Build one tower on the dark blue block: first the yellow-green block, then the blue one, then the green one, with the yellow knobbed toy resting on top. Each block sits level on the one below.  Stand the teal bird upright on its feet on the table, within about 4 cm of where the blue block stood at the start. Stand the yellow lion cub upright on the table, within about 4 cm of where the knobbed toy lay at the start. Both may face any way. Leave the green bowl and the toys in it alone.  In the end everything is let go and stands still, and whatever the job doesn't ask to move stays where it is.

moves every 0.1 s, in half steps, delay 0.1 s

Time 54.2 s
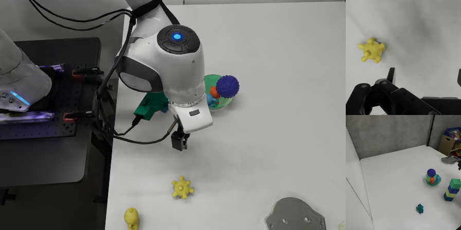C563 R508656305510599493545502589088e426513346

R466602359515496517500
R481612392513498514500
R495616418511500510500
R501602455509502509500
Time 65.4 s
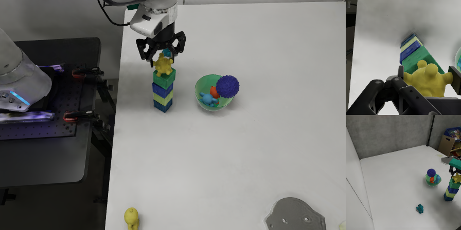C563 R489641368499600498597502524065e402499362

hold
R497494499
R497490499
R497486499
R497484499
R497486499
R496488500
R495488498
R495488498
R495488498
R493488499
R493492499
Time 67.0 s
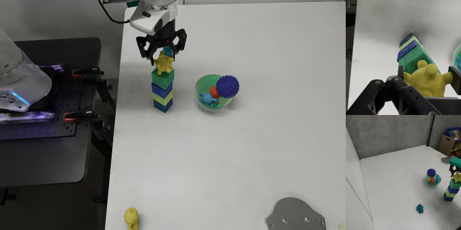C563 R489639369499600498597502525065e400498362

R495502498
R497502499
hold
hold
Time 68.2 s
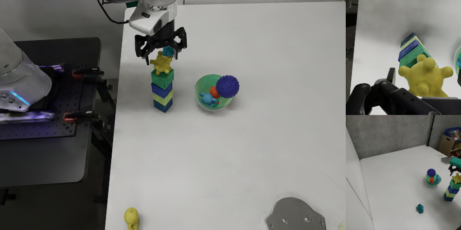C563 R489639368499600498597502525088e399498361

R504484500
R511466499499502498500
R504448494497500499500
R497432488498496501500
R491440471
R489452457
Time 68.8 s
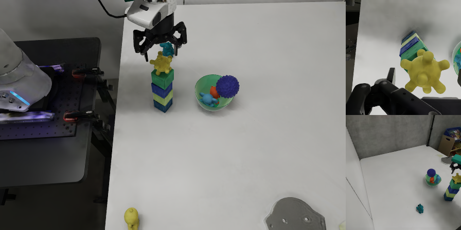C563 R488632367499600497597502525088e395496360

R480484423501500502500
R472514396
R462538365503504503500
R461550348504508500500
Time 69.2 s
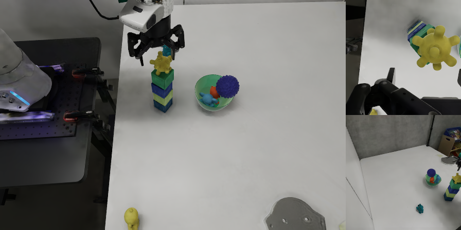C563 R485631353497600497597503523088e390495356

R477548335505508496500
R493544327503508492500
R496550324501506493500
R492560325501508493500
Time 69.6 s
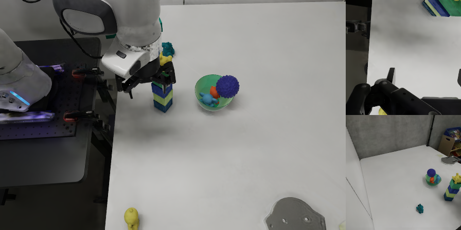C563 R479636327499600498599501517088e392496352

R486570326500508496500
R485576324501508497500
R490582326
R496584330499502498500
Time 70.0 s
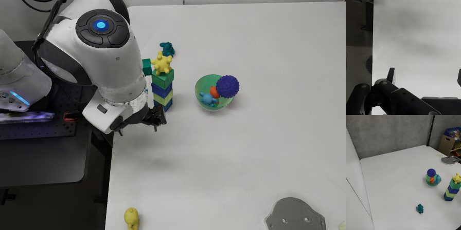C563 R473645303501600500599499511088e400499347

R497590327498504501500
R494594324498504501500
R496598328498504501500
R495600333
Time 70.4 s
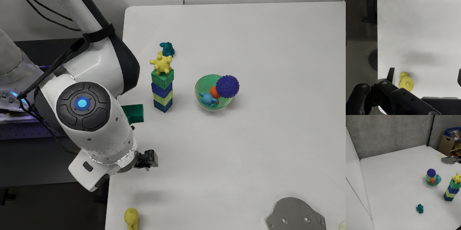C563 R468655280501600501600499507088e412506339

R503596358497502499500
R508592379
R509578419497500499500
R506566451498500501500
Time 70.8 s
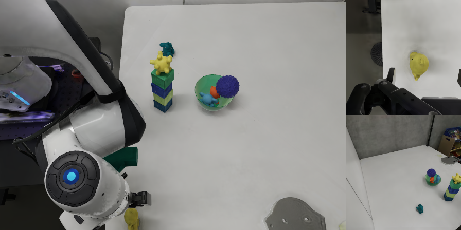C563 R465666262500600501600500504088e421515329

R509546472
R513530481
R517520484
R516514482
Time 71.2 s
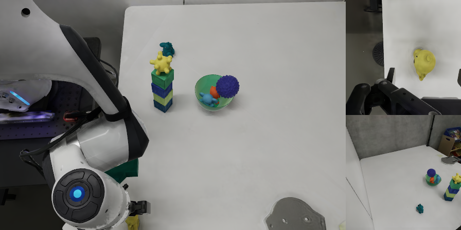C563 R464670261499600501600501504088e424519326

R510514484
R506512489
R502508495
R501504497
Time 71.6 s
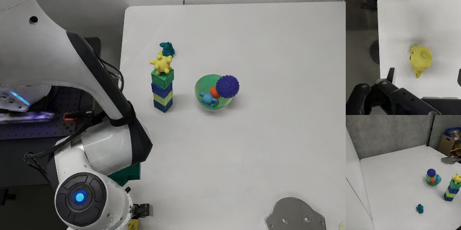C563 R466672259500600500600500504088e425520325

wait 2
R499496503
R499496503
R499496503
R499496503
R499496503
R499496503
R497496503
R504512500
R511528495498500496500
R511568495
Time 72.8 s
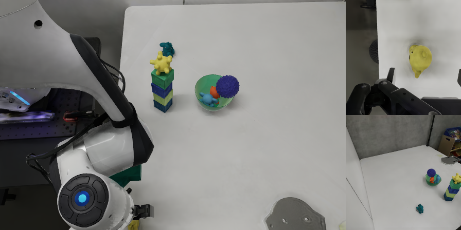C563 R466672259500600500600500504088e427522325

R507606497
R497612497501502502500
R488602497502504504500
R492570493
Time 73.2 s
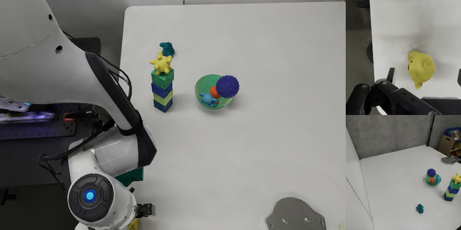C563 R466684260500600499600500504088e430527322

R500538491
R507518492
R510508493
R508508494503500497460
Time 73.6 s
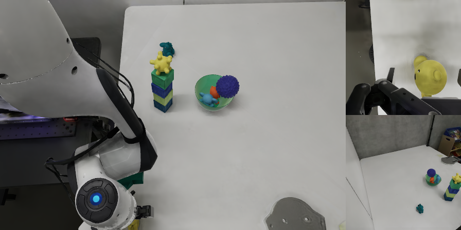C563 R465688259499600499600501503088e432532320

R505510497504500498460
R503510497504500498460
R499508498502500499460
R500508500503500501460
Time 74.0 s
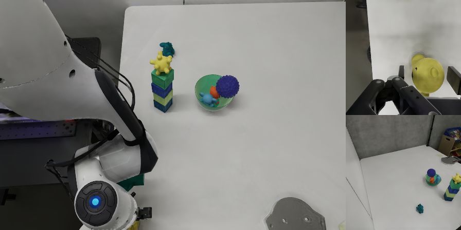C563 R466689259500600500600500503053e432532319

R501504502501500502460
R502502504501500502460
R502500504501500502467
R502500504501500502467
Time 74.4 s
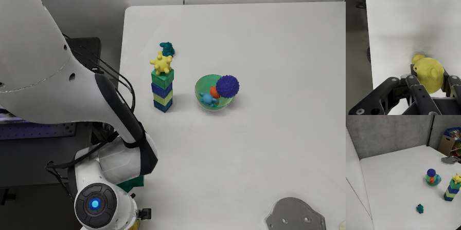C563 R466689259500600500600500503034e432532318

R502500504501500502467
hold
hold
hold
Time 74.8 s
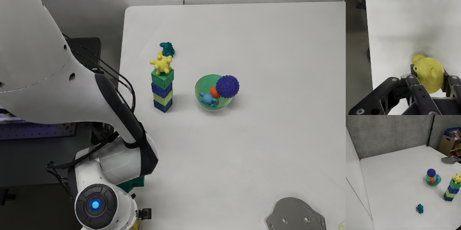C563 R466689259500600501600500503034e432533318

hold
R491490504
R483478506502502504490
R489454509
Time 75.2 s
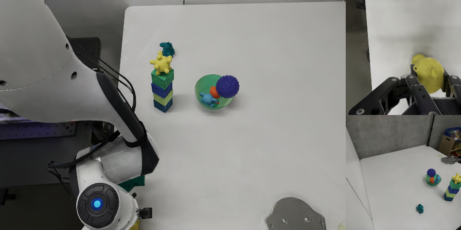C563 R466689259500600501600500504034e432532319

R496430511
R549416530499486498490
R597412552497470495490
R622436583500456496490
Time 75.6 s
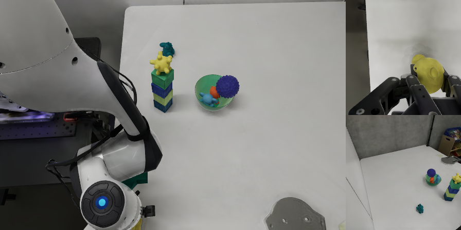C563 R472682262499600501599500510034e433529324

R629462599502448499490
R628488600500446500490
R625506590500448500490
R607526561497464497490
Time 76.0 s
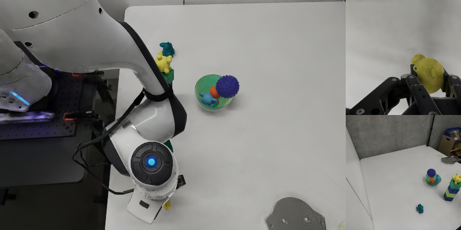C563 R494678280500600502593499536033e436528331

R592544532496478495490
R553552500496490495490
R525554478497494497490
R499542470497498499490
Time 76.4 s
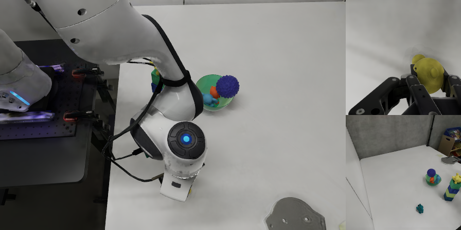C563 R504685286500600502590499544033e441534334

R489530472
R492514477
R498502481
R504494485
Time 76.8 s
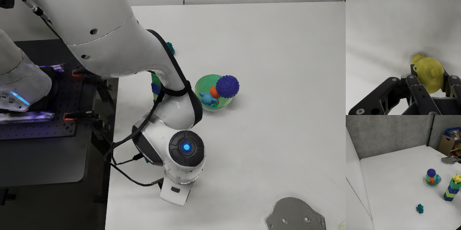C563 R503689285498600502590501544033e443538333

R504494485
R504494485
R504494485
R504494485
R502494486
R499496494
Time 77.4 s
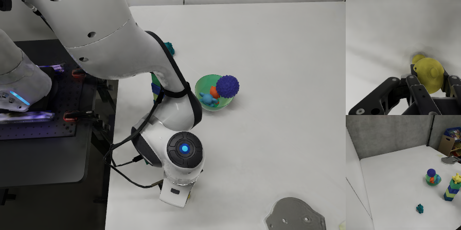C563 R504689282501600501590499544033e442538332

R497498503
R498498510
R498498510
R496496506
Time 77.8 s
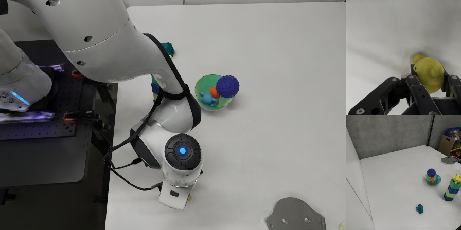C563 R504689283501600501589498545033e442538331

R495496503
R495496503
R495496503
R495496503
R495496503
R495496503501502502540
R495498503501502502540
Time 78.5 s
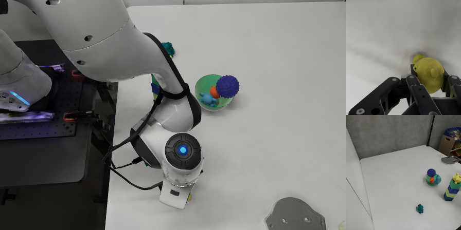C563 R504689283501600501589498545033e442537331

R496498502501502502540
R496498502501502502540
R490498502500502504536
R483498501501504506526
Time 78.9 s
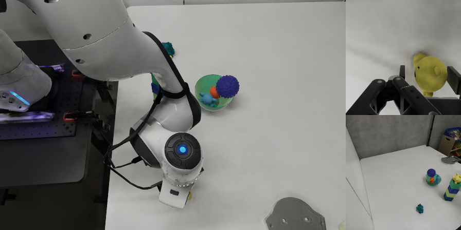C563 R503688283501600501589499545071e442537331

R485488500500504504517
R491480500499504503507
R495450498
R497426499
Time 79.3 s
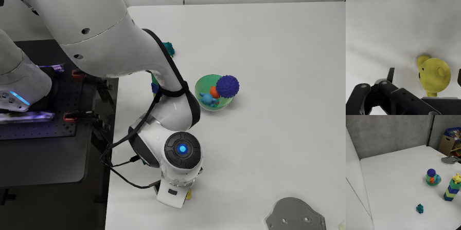C563 R501686283499600501590501544088e440534333

R498390501
R497362503
R495358504
R493366508
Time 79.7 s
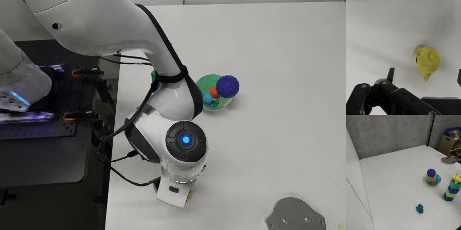C563 R502669282498600501590501544088e435525336

R501400506501500497500
R509434505
R509468500
R508492498
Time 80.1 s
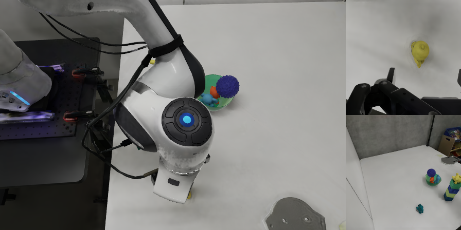C563 R503655283500600502590499544088e429517339

R505504496
R505506496
R506506495
R507504492
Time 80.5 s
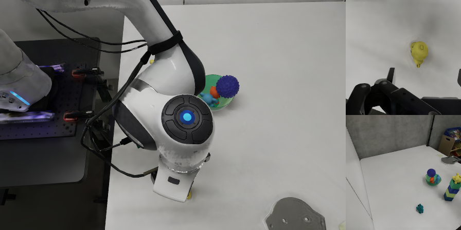C563 R502655284500600502590499544088e428516339

R508504494
R508504494
R508504494
R508504494
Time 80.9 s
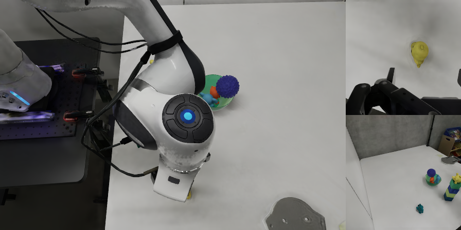C563 R502655284499600502590500544088e428517339

R507504492
R507504492
R506504495
R505504496
R504502498
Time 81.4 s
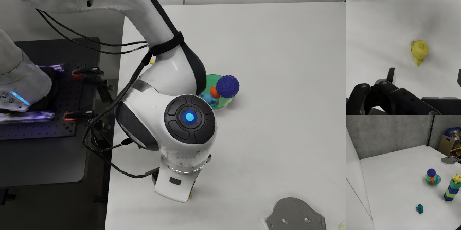C563 R503655283499600501590500544088e429517339

hold
hold
hold
hold
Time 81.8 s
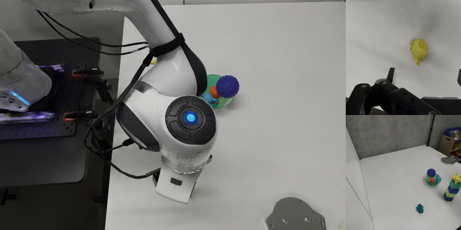C563 R503655283500600501590500544088e429517339

hold
hold
hold
hold
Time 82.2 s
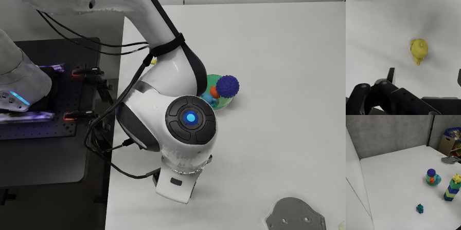C563 R503655283500600501590500544088e429517339

hold
hold
hold
hold
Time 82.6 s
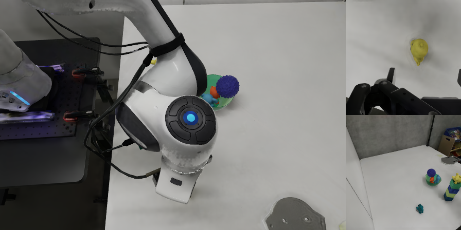C563 R503655283500600501590500544088e429517339

hold
hold
hold
hold
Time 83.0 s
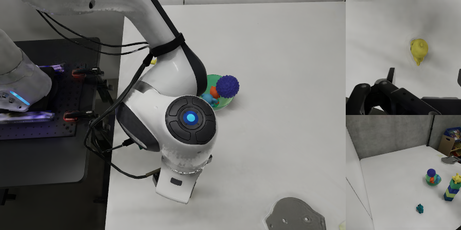C563 R503655283500600501590500544088e429517339

done
